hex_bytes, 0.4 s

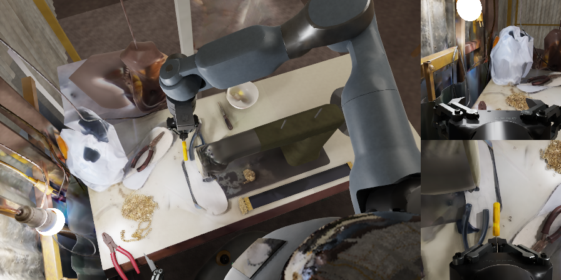R -86 864 380, -5 100 -8, -98 -7 -17, 2. L -218 827 5, -55 30 78, 82 0 58, 103. Camera 939, 0 92 40, 100 0 0

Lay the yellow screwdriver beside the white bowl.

68F5718107288B28D7FFF7A07699C384E7897E786F
